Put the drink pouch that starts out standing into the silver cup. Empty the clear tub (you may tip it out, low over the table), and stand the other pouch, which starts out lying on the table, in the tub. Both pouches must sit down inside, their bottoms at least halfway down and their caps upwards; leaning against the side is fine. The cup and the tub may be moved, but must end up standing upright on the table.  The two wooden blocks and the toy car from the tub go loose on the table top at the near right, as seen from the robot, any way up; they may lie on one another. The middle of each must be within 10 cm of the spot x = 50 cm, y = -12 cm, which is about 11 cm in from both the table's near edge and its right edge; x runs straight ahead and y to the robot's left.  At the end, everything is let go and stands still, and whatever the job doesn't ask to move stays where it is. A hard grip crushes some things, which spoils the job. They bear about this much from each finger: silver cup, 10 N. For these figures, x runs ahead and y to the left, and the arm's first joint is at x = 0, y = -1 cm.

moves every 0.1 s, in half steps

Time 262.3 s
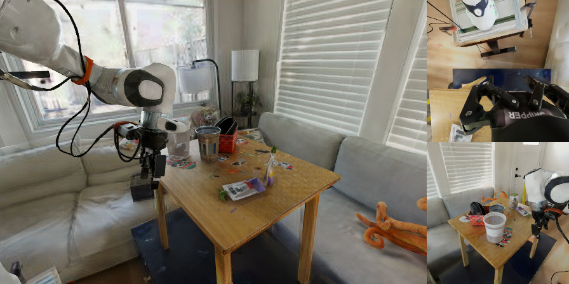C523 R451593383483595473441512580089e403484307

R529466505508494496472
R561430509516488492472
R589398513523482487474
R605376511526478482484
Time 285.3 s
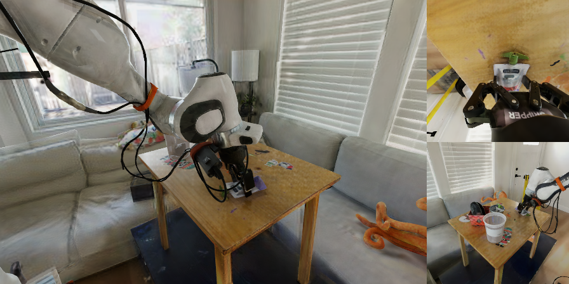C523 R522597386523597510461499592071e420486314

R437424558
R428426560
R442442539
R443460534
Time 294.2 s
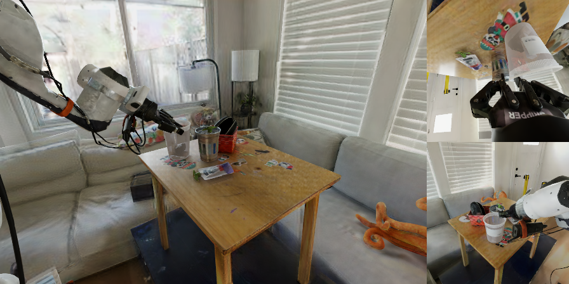C523 R470567438572562530474485595029e396485312

R494514508506500505467
R494514508506500505476
R495514506506500505485
R495514506506500505494
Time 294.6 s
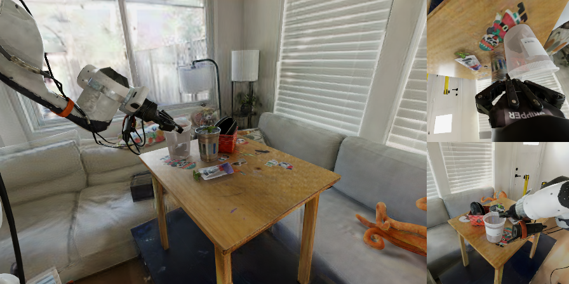C523 R470567438572562531475483595006e396485312

R495514504504500505494
R496514502502500504494
R494512501
R496512499
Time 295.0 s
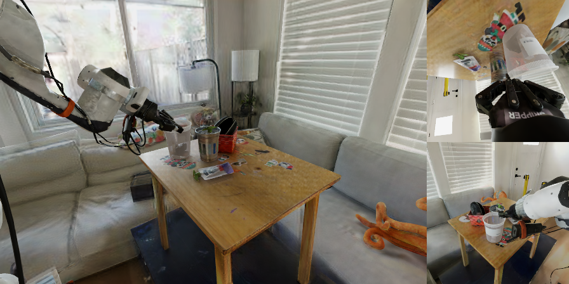C523 R470567439572562532475481595006e396485312

R496512499
R496512499
R496474489496496505495
R498436480494494508495
R500426452485488513495
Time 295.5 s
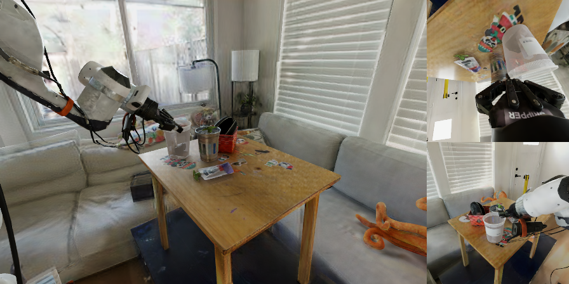C523 R470566438568566531475481595006e395485311

R502416428482480514495
R503416421481478511495
R501420410480476512495
R498426402478474516495
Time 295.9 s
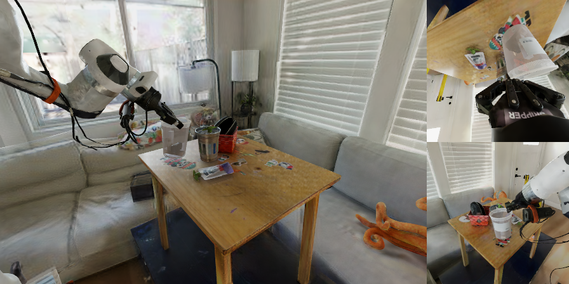C523 R472559429558575530468487594006e392485302

R496438411481476515495
R501444407479474517495
R505452402477472520495
R503460414478474518495
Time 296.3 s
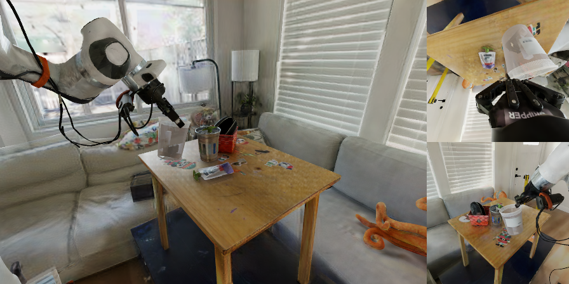C523 R475555417548583527460494591006e391485293

R512466416478474521495
R518474418477472523495
R520474429480472522495
R529476434480472522495
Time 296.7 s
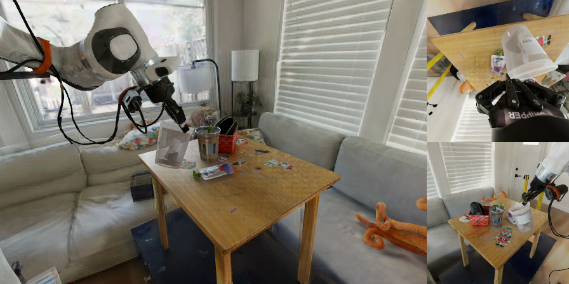C523 R480556404538590521452500588006e393486289

R533480435480470525495
R534482440480472525495
R540486442480470525495
R543490445479470527495
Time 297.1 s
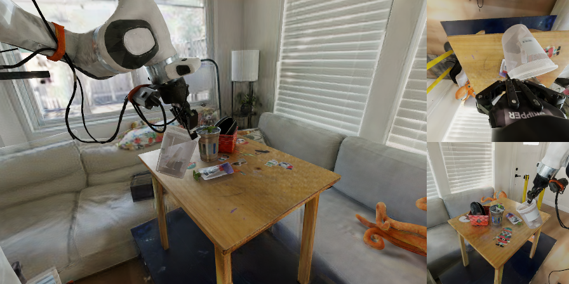C523 R487558393527595514443503582006e396485289

R539490449482470527495
R542492449481470528495
R543492447480468530495
R540490452481470528495
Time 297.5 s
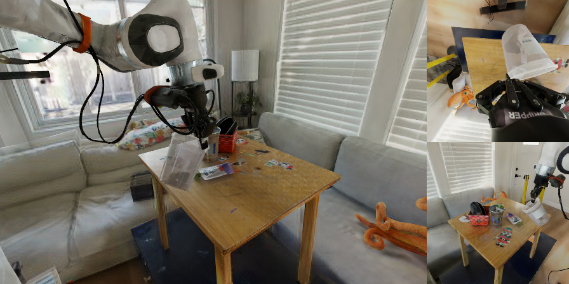C523 R494561384516599507435505576006e401484292

R542490452481470528495
R543492447481470528495
R541490451484472528495
R543492447484472528495
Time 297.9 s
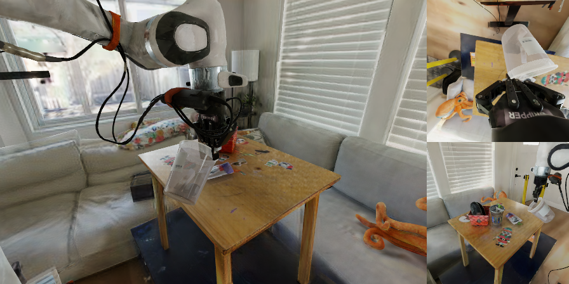C523 R502565373503600495426506567006e409484300

R545494442482470529495
R542492446484472528495
R544492443484472528495
R543492445484472528495
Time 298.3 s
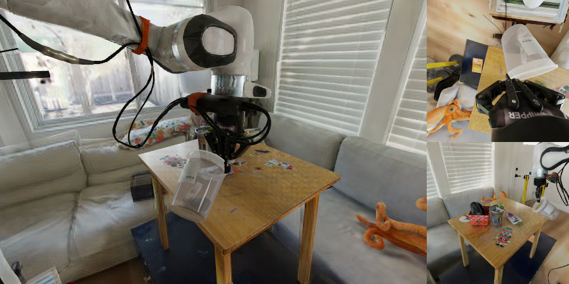C523 R509570363493598484419503559006e416485307

R540490448484474528495
R530482465488480521495
R525478471491482518495
R518476473492482517495
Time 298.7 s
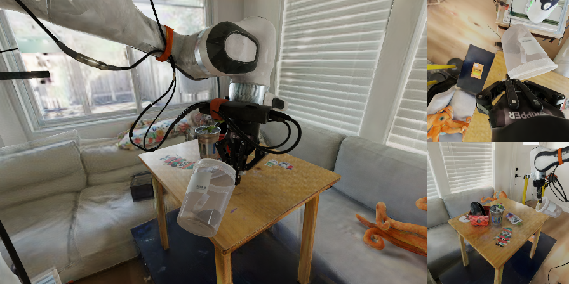C523 R514573357485596476415500553006e423487313

R516472472493482515495
R516472472495484514495
R514470475496484512495
R512468479494486511495
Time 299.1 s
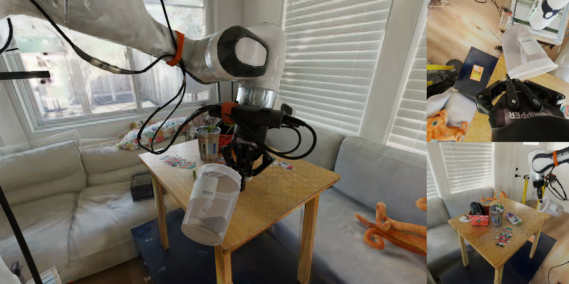C523 R517575353482594472413497549006e426488316

R509468482495486509495
R508466483495488509495
R508468483497488510495
R507466485497490510495
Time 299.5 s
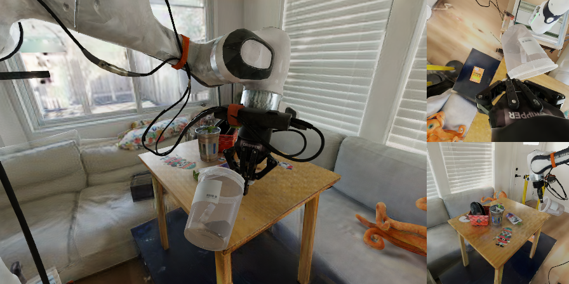C523 R518576351480593469412497547006e428489318

R504464488499490507495
R502462494501492506495
R498460496501492506495
R498460496501492506495
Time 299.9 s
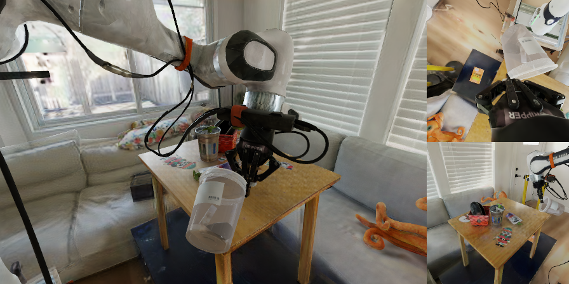C523 R519576350479593468411496546006e428489318

R497460498501492506495
R498466499500494503495
R497478500
R496490502
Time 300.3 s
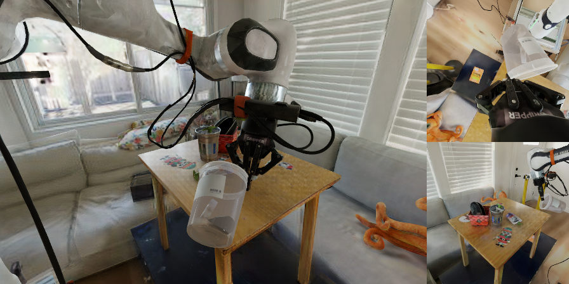C523 R519572349479592468410494544006e428489318

R494498501
R494500501
hold
hold
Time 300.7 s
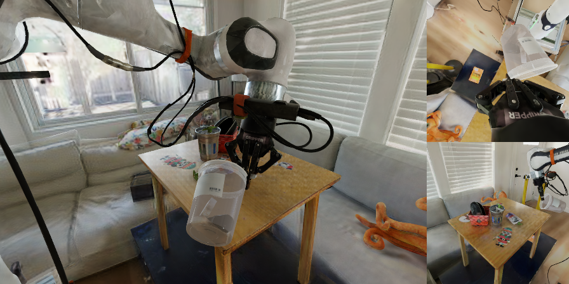C523 R519571350479592468410494543006e428489319

hold
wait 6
R499524504486500505495
R501544511471500508495
R505562519457500513495
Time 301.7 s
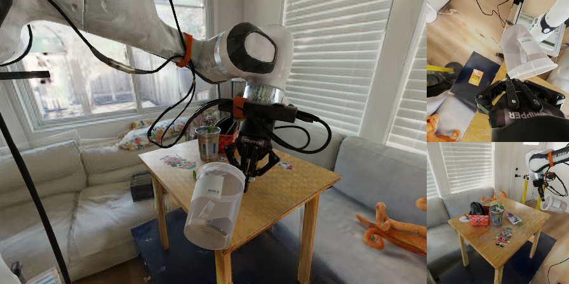C523 R517574349477589462410495542006e430491321

R512572530449502514495
R520564536445504513495
R527554536446504511495
R529536535450504509495
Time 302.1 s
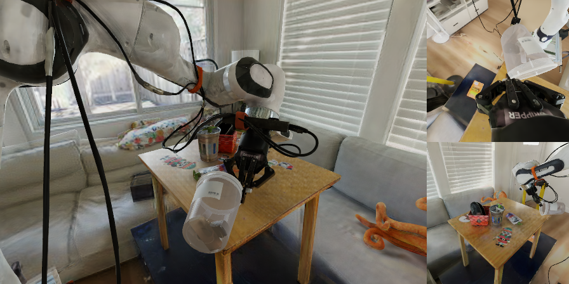C523 R517583351471575440409499542006e438499335

R528524532455504508495
R526512528465504506495
R524506524475504503495
R520502520480504502495
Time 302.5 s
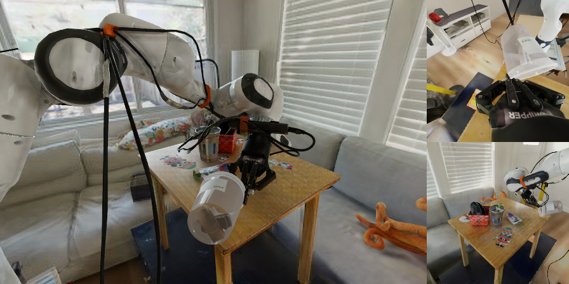C523 R518585354468562428409503542006e444509345

R517500518482504504495
R514502518482504504495
R514506518482502504495
R514510518482502504495
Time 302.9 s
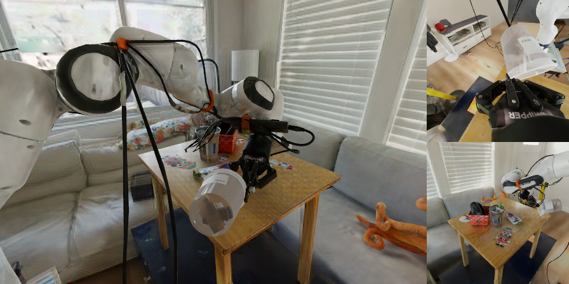C523 R519584355467555424410505543006e447514349

R514510518482502504495
R512510520481502505495
R512508520481500505495
R511506509479500507495
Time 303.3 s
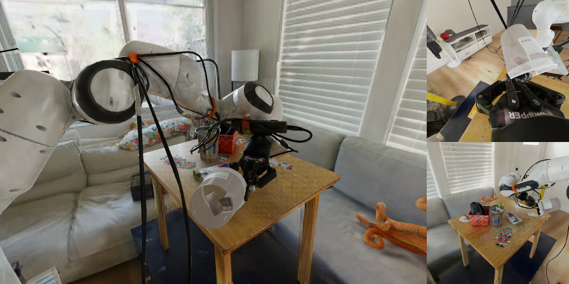C523 R519583356466547419410508543006e449520353

R508502499481500508495
R505502484487500507495
R503502477491500505495
R501500473495500506495
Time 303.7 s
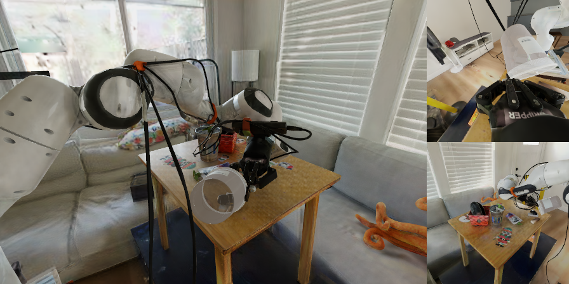C523 R519582354465541415410510542006e450523355

R500502477
R496504476
R493504477
R491502475
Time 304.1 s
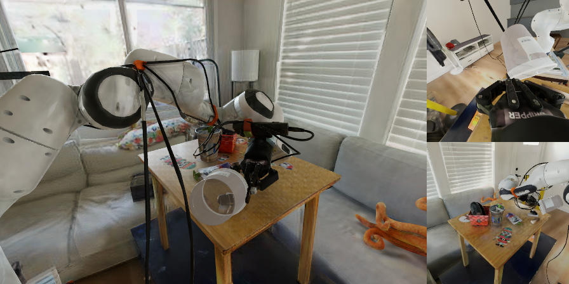C523 R519582352465539415410510542006e450523354

R491502475502500504495
R494504475
R494506478
R498510483
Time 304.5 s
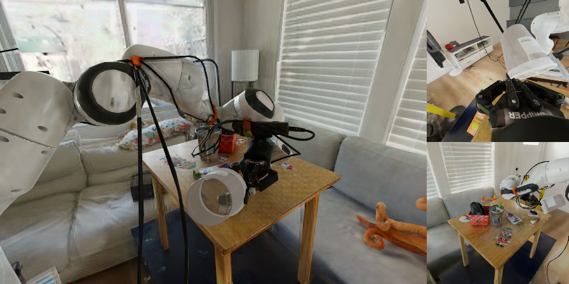C523 R518580349463537415410510543006e450520353

R501512488
R503514492
R504516495
R504516495
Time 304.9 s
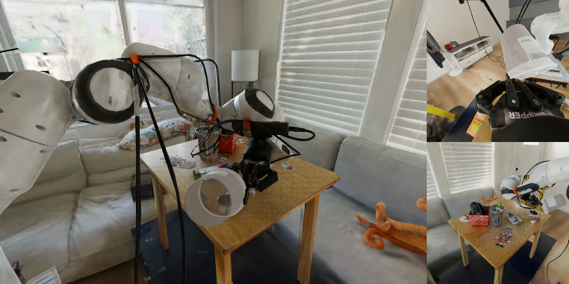C523 R518580348463537415410510543006e449520353

R504516495
R502512497
R501508498
R500504500
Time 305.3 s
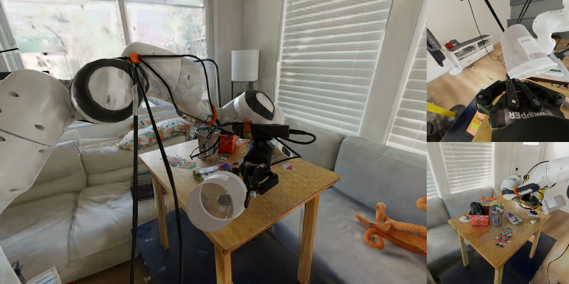C523 R518582348464538415410509542006e449519352

hold
hold
hold
hold
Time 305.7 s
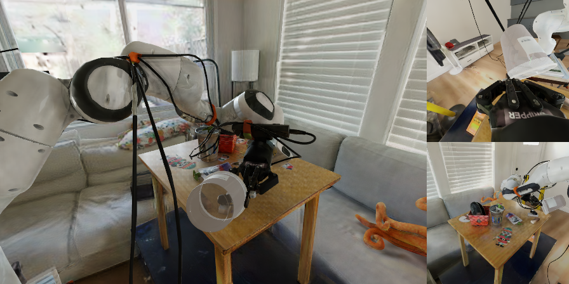C523 R518582348464539415410509542006e449519352

hold
hold
hold
hold
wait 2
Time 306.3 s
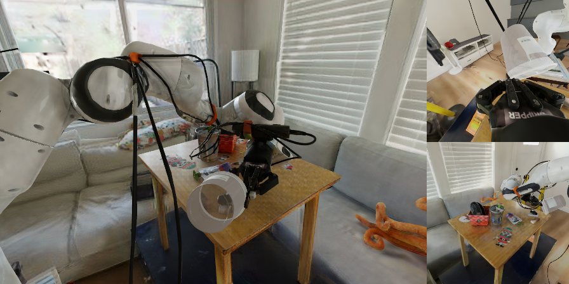C523 R518582348464539415410508542006e449518352

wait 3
R494466495
R489430489502502497495
R474410510514506485495
R461402531521510476495
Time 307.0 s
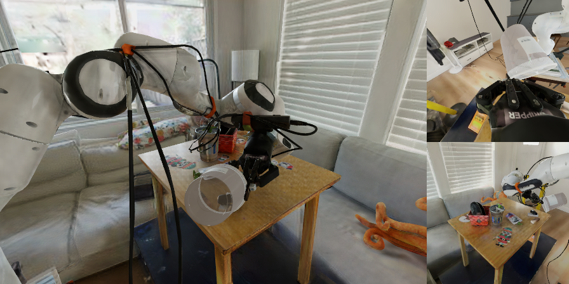C523 R518575348465544417410510543006e447514349

R445410551529514469495
R434422565533518465495
R430434567531520463495
R433446567532520462495
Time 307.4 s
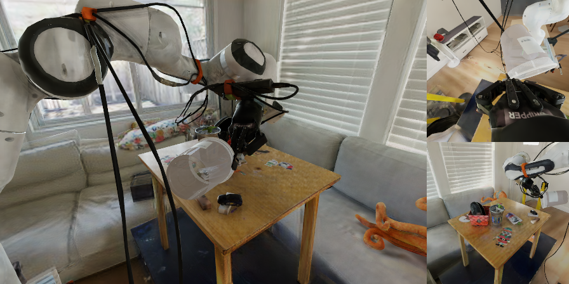C523 R512562357467561428415515551006e440505344

R437460565532518462495
R440466565534518463495
R443474564534520463495
R443480564534520463495
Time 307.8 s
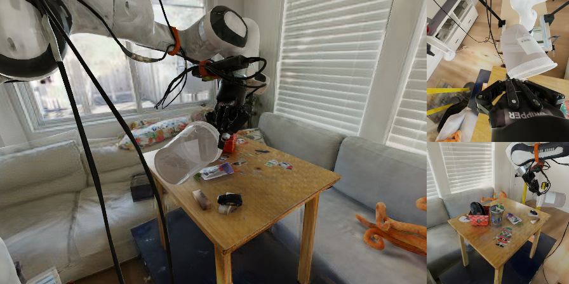C523 R504554369477580445424521561006e430495334

R444488566534520463495
R444496566535520464495
R444502566535520464495
R445508564537522465495
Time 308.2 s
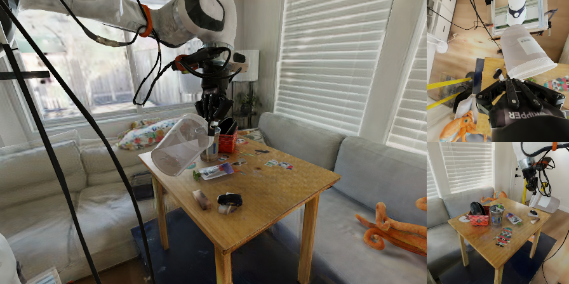C523 R498550381491592462433523571006e421488323

R444510563536522467495
R442512561536520467495
R442514561536520467495
R443516557536520467495
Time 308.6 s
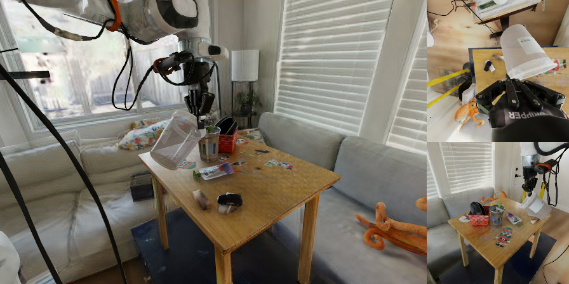C523 R491550393505598482444518580006e414485311

R447518552534520466495
R448518551535520464495
R449520549535520464495
R446522550535518464495
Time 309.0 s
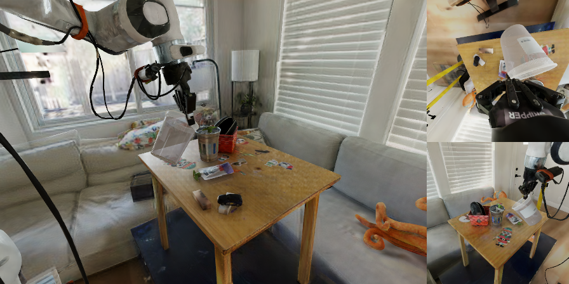C523 R483550404523597499454512588006e407484300

R448524548534518466495
R446526550534518466495
R448526551534520466495
R450528552534520466495
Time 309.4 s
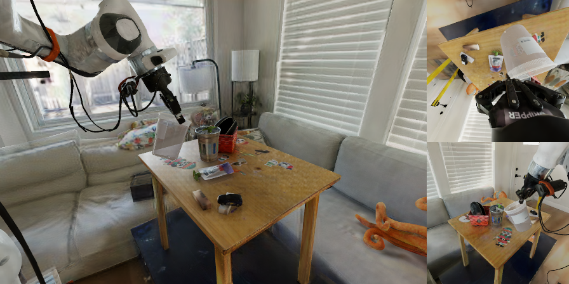C523 R474551414542590514462503593006e401484294

R452530552536518467495
R457530553536518467495
R460532552536520467495
R465530549535518469495
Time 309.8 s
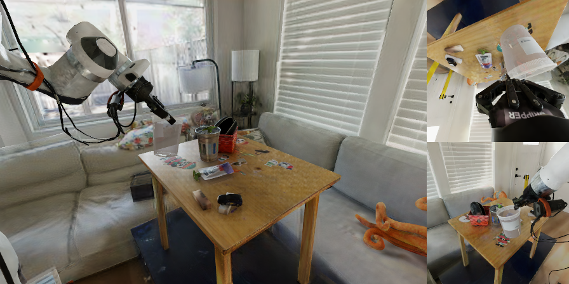C523 R465554424559576526469492595006e397485293

R477526536526514477495
R488532529521512483495
R498534526517510488495
R500536526515510491495
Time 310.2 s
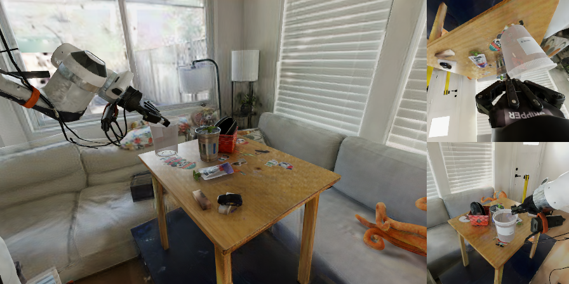C523 R460557428568566531472485595006e394485295

R502536524511508493495
R505528519508506496495
R512526514506504499495
R515526509
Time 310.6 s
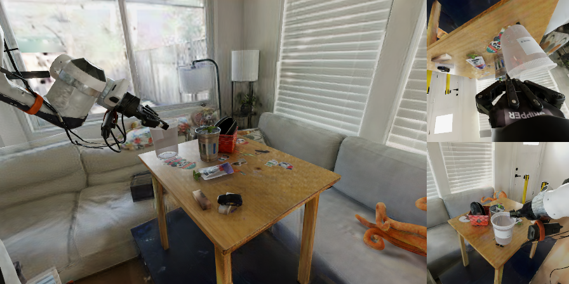C523 R459561430571563532473482595006e393485297

R515528507
R514530505
R512530507
R512528507
